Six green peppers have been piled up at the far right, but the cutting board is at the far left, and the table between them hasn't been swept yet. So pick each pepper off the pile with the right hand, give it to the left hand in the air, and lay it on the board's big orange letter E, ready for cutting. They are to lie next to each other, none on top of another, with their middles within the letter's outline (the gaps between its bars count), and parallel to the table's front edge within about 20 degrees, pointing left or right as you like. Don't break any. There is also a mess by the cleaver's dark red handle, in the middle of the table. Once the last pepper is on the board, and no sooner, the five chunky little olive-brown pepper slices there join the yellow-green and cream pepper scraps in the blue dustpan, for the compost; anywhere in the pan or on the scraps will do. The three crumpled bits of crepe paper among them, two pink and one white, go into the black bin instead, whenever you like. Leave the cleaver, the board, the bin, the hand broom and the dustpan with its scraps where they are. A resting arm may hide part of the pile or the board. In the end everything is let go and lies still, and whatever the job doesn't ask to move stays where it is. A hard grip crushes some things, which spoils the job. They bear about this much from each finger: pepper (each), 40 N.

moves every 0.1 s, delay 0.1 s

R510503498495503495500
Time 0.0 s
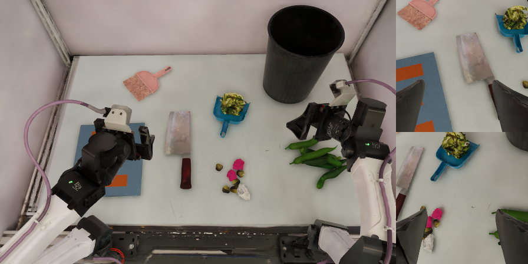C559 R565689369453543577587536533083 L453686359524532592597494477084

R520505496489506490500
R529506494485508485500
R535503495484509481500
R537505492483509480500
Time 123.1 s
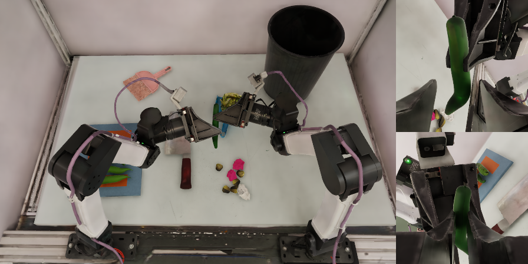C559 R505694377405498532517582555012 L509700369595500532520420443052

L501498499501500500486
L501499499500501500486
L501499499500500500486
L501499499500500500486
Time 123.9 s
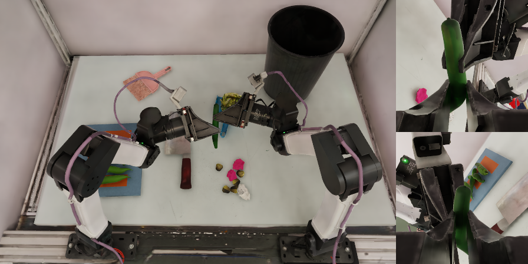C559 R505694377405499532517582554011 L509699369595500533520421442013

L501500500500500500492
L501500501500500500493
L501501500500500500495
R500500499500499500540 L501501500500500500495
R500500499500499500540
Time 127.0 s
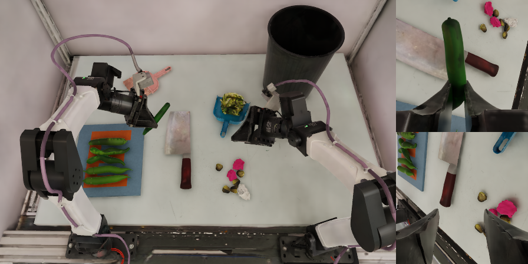C559 R524707365434562542573565520054 L460704375582556510535463414011

R501515499495507483500 L463514490496509514490
R501519498493508482500 L459515492496509515490
R502524499491510481500 L458516492496510516490
R502523500491509483500 L463514493496509514490
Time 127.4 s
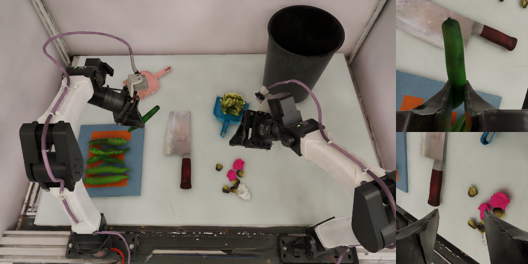C559 R523710363444571542582555516054 L450706378574567506533472410011

R503524499491510482500 L461516494496509515490
R505524499491511481500 L459518493496509516490
R505520500493510483500 L464516493495508514490
R505522499492510482500 L461519494496508515490
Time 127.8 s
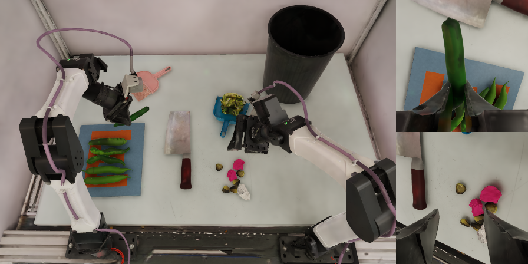C559 R523716362459582539590542507054 L440709381562578505529483406011

R508524499491510481500 L459522494497508516490
R507521500492510483500 L464520493496507514490
R508522500492509482500 L464524494497507514490
R510520499493509482500 L466525496498507514490
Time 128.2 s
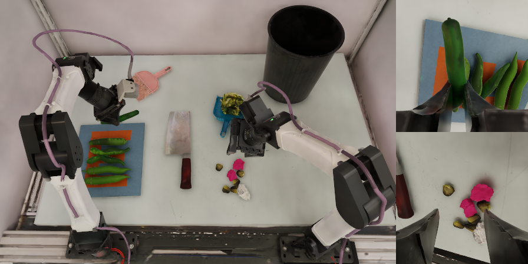C559 R523723361476591534596527497054 L428714383547588503522492403011

R510519500493509482500 L468527496498507514490
R508515499495507486500 L476524494496505510490
R509513499495507487500 L482527490495504508490
R508511499496506489500 L486528488495503506490
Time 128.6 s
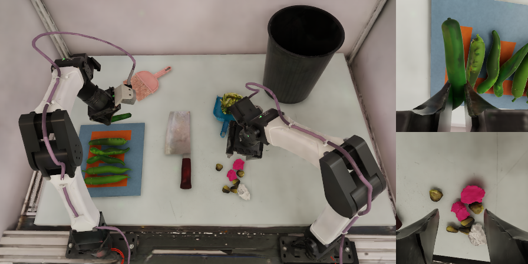C559 R525727360488595530598515491054 L421718386535594505516499401011

R507510500496506489500 L488528487495502506490
R506511500496505490500 L490524488495502505490
R506510499496504490500 L491520490496501504490
R506509499497504491500 L493518489496501503490
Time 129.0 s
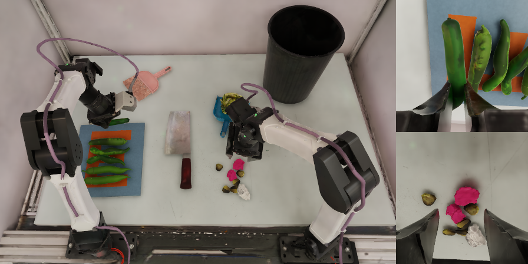C559 R526729361494596528599510488054 L418722386529595505513501401011

R506508499497504491500 L494519487495501503490
R506508499497503491500 L494519486495501503490
R505507500497503491500 L495517487495501502490
R504506500498503493500 L496514486494500501490
